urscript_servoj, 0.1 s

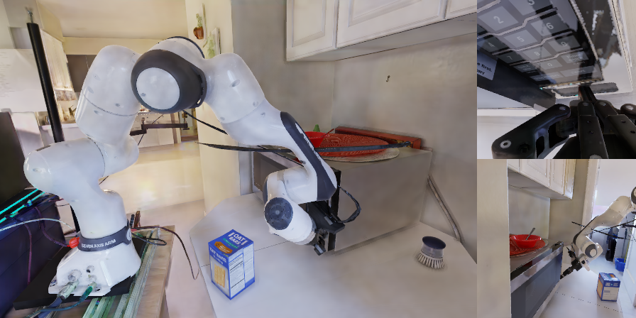R joints -35 41 31 -118 100 158 64, 630 21 54, 56 53 -64, 26 -85 -46, 0. Camera 287 -615 537, 14 95 -27, 99 -15 -4
servoj([-0.6191, 0.7186, 0.5411, -2.0621, 1.7377, 2.7638, 1.1207])
rq_move(254)

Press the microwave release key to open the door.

servoj([-0.5930, 0.7303, 0.5276, -2.0366, 1.7092, 2.7844, 1.1620])
rq_move(255)
